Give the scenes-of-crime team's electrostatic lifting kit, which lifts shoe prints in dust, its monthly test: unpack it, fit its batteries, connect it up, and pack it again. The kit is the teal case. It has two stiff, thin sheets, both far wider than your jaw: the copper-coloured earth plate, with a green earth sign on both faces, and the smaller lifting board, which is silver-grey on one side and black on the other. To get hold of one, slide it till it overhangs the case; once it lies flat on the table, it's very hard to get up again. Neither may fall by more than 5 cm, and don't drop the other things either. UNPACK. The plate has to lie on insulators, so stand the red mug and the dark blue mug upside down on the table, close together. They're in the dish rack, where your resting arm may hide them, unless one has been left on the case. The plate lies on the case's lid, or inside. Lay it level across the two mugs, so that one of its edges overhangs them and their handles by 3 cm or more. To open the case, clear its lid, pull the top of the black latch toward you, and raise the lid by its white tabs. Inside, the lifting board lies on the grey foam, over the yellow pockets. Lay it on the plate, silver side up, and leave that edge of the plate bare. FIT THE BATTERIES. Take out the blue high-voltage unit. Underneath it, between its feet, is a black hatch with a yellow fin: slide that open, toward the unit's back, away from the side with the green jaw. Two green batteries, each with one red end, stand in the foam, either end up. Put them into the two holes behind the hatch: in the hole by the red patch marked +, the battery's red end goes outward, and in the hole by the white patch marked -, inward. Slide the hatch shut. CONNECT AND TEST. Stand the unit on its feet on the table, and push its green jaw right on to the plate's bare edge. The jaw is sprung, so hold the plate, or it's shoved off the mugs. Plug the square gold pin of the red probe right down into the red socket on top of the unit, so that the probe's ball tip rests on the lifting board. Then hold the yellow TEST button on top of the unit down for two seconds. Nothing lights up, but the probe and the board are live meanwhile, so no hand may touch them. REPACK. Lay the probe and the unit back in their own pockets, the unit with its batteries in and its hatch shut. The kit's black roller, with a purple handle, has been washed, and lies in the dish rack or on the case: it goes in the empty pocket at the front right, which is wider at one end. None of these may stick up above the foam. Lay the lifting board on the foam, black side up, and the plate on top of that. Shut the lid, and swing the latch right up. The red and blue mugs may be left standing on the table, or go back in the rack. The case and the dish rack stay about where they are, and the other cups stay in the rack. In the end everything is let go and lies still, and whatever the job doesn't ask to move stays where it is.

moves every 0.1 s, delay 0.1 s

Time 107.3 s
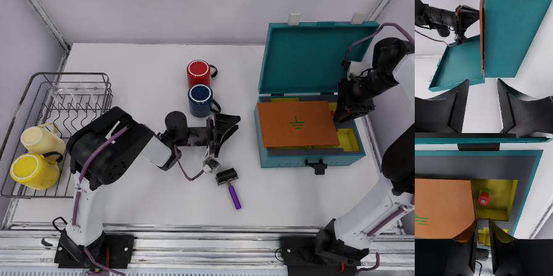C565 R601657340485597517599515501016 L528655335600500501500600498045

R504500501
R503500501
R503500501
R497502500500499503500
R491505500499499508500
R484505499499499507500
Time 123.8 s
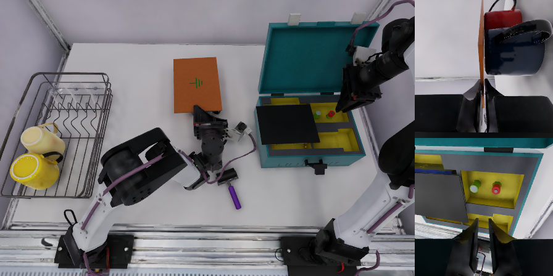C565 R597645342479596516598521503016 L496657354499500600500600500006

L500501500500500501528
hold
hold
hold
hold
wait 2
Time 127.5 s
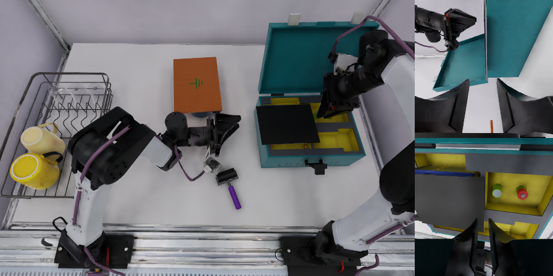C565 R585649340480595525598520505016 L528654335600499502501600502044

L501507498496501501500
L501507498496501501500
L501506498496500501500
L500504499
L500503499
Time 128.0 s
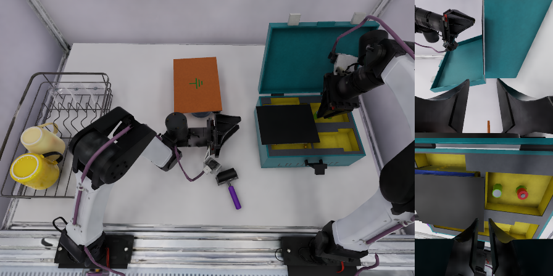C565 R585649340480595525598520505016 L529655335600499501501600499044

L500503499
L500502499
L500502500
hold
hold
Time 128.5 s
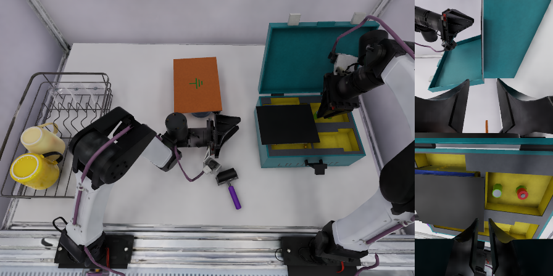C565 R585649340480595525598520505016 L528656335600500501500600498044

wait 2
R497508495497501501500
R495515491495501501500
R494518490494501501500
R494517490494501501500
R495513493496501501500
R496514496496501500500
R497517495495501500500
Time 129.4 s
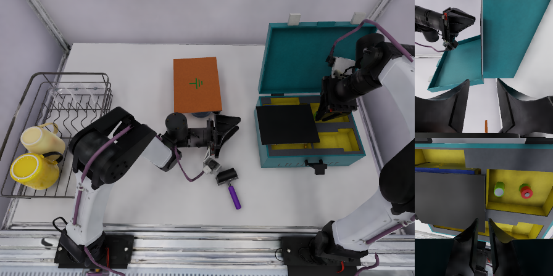C565 R585651338479595523598520504016 L528656335600500501500600497044

R497520495495500501500
R497522495494500501500
R498519495495500501500
R498518496496500500500
R498517495496500500500
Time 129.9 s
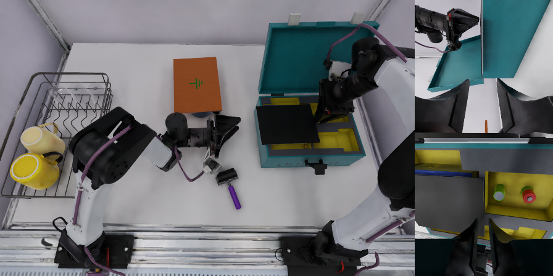C565 R584654338479596520598521503016 L528656335600500501500600497044

R498516495496500500500
R498517495495500501500
R498519495495500501500
R498518494495500501500
R498515494496500500500
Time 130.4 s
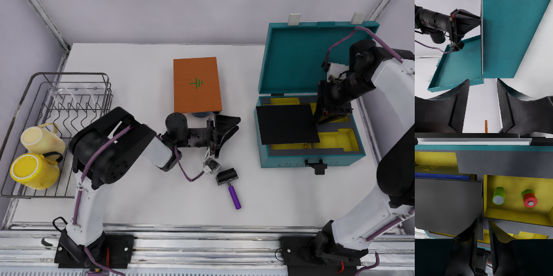C565 R584656339479596519598521503016 L528656335600500501500600497044

R497515494496500500500
R498515494496500500500
R498515494496500500500
R498515494496500500500
R498515494496500500500
R498515494496500500500
R498515494496500500500
R498515494496500500500
R497515494496500500500
R497515494496500500500
R498515494496500500500
R498515494496500500500
R496510494496500500500
R494505494496500500500
R490502494496500500500
R486499494496500500500
R481499494496500501500
R480499494497501501500
R486500495497502501500
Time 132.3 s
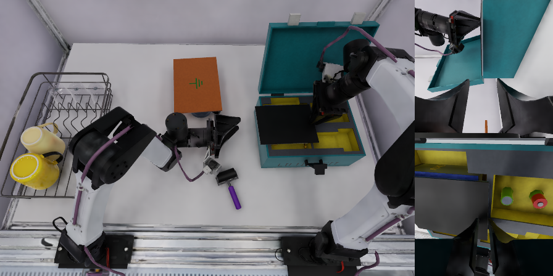C565 R581656338479596518598521504016 L528656335600500501500600498044

R487500495498502500500
R487500495
R486500495
R489500495
R490500495
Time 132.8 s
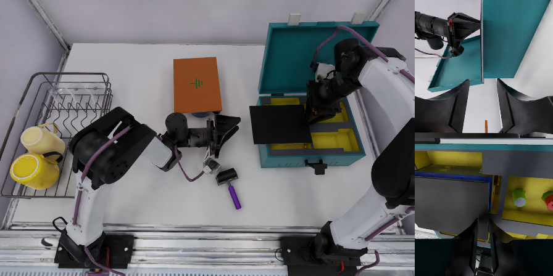C565 R577656338479596517598521503016 L528656335600500501500600498044

R491500495
R489500495
R488500495
R491500495
R494500495
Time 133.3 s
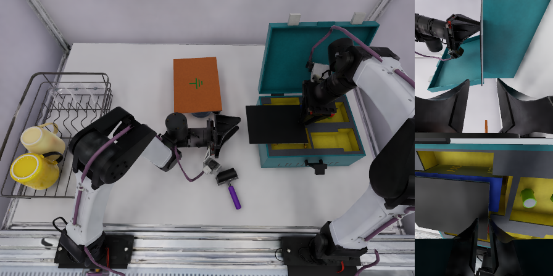C565 R574656338479596516598521503016 L528656335600500501500600498044

R497500495
R498500495
R498499495
R498499496
R499499498
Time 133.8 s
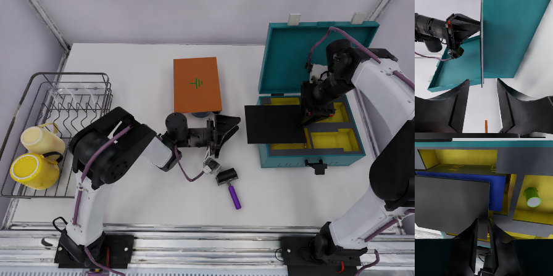C565 R573656337479596516598521502016 L528656335600500501500600498044

hold
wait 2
R505492500 L509501500500502500500
R509486500 L519502499500504500500
R515477500 L525502500500503500500
R518471502 L527502499
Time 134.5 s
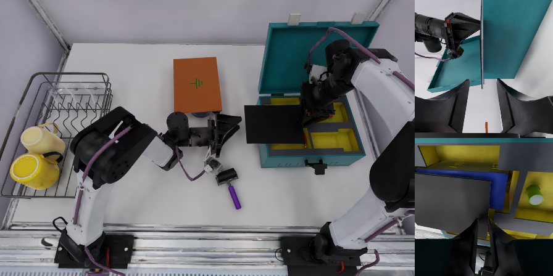C565 R573656337479597515598521501016 L530656336600500500500600498044

R521470502 L522503498
R515479499 L514503500
R512484496498497501500 L508502502
R509487496498497501500 L505502501
R510486499499497501500 L505501501
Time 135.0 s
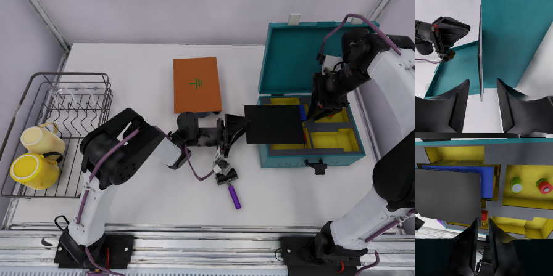C565 R578647337480596517598520500016 L536657335600500499500600498044

R510488500 L505500500
R509490500499498501500 L505500500
R508491500498498502500 L504500499
R508492500498498502500 L502501499
R508494501498498502500
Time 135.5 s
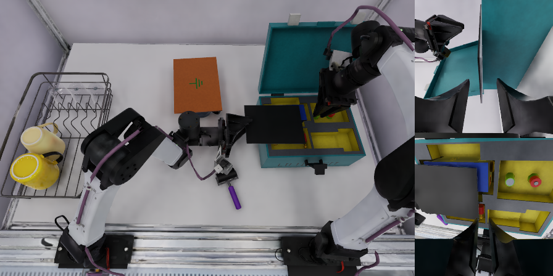C565 R580643337481596518598520501016 L537656335600500499500600498044

R506499500498498502500
R503502500497498502500
R502503501497497502500
R502503501497498502500
R502503503498498502500
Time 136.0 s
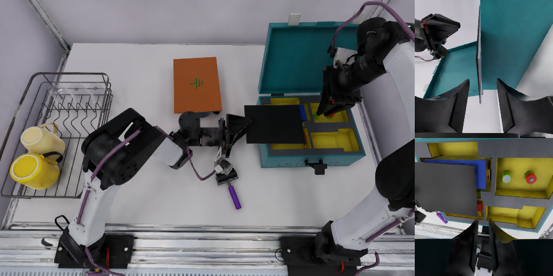C565 R581641337481596518598520501016 L537657335600500499500600498044

R502504502498498502500
R501504501
hold
hold
hold
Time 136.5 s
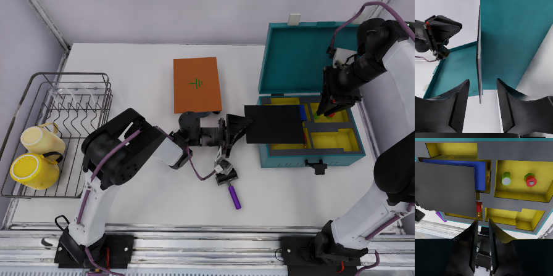C565 R582642337479596516598521502016 L537657335600500499500600498044

hold
hold
hold
L500499500501500500460
L500500500501500500460
L500500500501500500470
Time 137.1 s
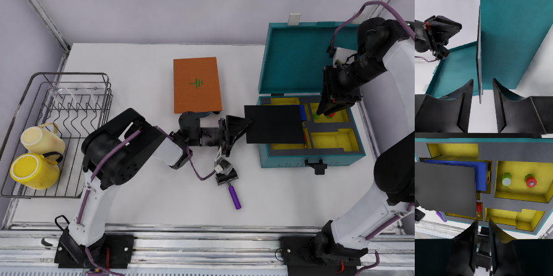C565 R582642338478596516598522503016 L537656335600500499500600499017

L500504500
L500504500
L500504500
L500504500
L500504500
L500504500
L500504500
L500504500
L500504500
L500503499
L499503499
L499503499
L499503499
L499503499
L499503499
L499503499
L499492500500500499497
L499480500502500498497
L500470499504500496497
L500459499506500495497
L495454498498497493497
L491449496491493491497
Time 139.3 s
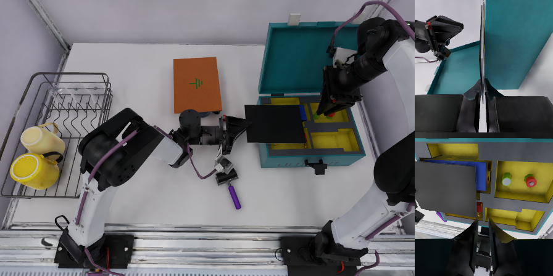C565 R582642338478596516598522503016 L537655335600501499499600497004

R496498502499514500500 L486443493483489487497
R492496503497529500500 L485437493479486484497
R490495506495541501500 L483434492475484480497
R488495508495547501500 L480431494473483477497
R486495512497550501500 L477429494470482472497
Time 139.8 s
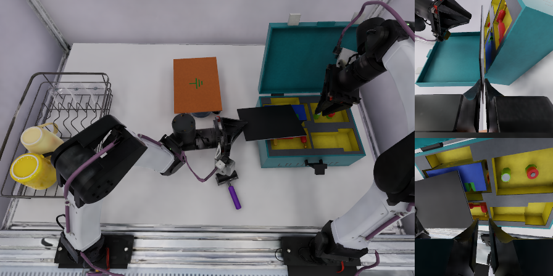C565 R580642338481597516595522478016 L532648332599501513504594467004

R486496515498552501500 L475428494468482469497
R487498516498553501500 L474428493466482464497
R488501516498553501500 L474428493465482460497
R489505517498554501540 L473431494464483455497
R489508518498554501540 L473433496463483452497
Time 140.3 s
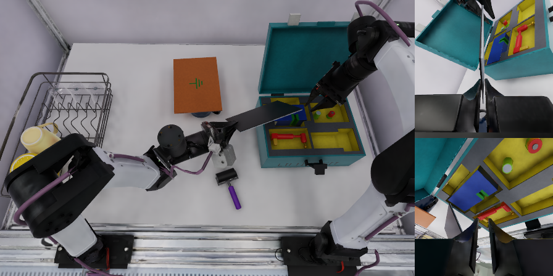C565 R575642342489598517566520428022 L524639328592493538533566432004

R489513517497552501540 L473436498463483448497
R489518517496551500523 L473437500463484445497
R488528512493542499518 L474440503465484441497
R487537508491534498507 L474444506465484439497
R492535505492522497500 L475448509467484437497
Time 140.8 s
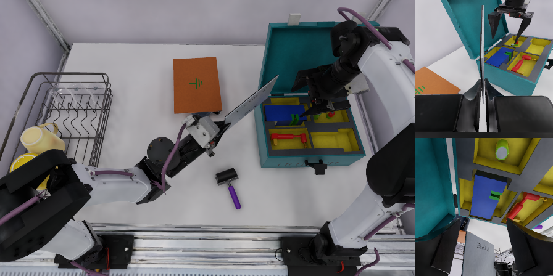C565 R569646347496599515518515403077 L517634327575485565566504425004

R498528502494514497500 L475451511469484436497
R502516502497508497500 L474454515473483434497
R504509501499505497500 L475460517476482434497
R503508500499503497500 L475467520479482435497
R503508500499502497500 L477474521481482437497
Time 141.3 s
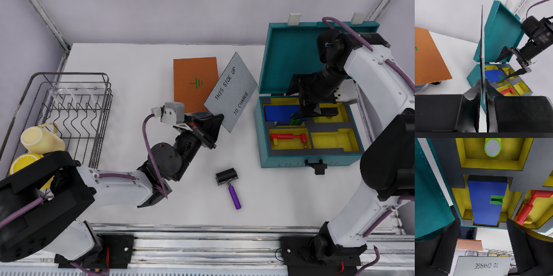C565 R567652348498600510503510401077 L511633332546485587565438455004

R503508499499501497500 L477473523486481437497
R501506499 L478470524491480437497
R500504499 L479470523496480439497
R499503500 L478473521498481442497
R499502500 L478474518502482446497
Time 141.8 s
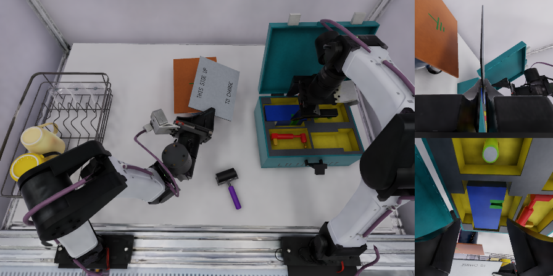C565 R568653348501600509502509400077 L504640341515494599530405490004

L478475516504482448497
L483471511507487459497
L488468506508491469497
L492477502508495480497
L495489500506497487497
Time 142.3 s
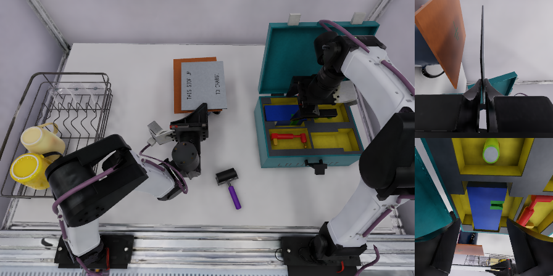C565 R568654348501600509502509400077 L499643346495497600498400497004

L497501500504499492497
L498508500502499495497
L498510499502500496497
L498512499502500497497
L498503499503500495497
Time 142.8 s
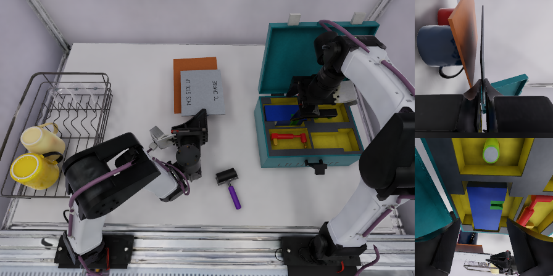C565 R568654348501600509502509400077 L499653346494502600502400502004

L498491499505500493497
L498483499506500492497
L498484499505500493497
L498484500505500493497
L498484499505500493497
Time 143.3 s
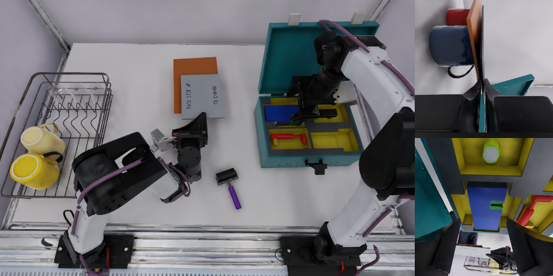C565 R568654348501600509502509400077 L499656346494503600502400503004

L499484500505500493497
L499484500505500493497
L500485501505500494497
L500487501504500495497
L500491500503499497497
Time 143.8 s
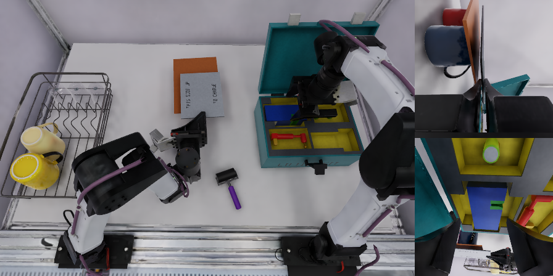C565 R568654348501600509502509400077 L498654345494501600499400501004

L500494500
L500496500
L500497501
L501498501
L501498501
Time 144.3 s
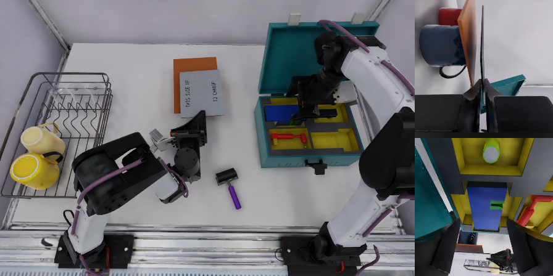C565 R568654348501600509502509400077 L498653345494499600497400499004

L501498501
L501498501
L501498501
L502498500
hold
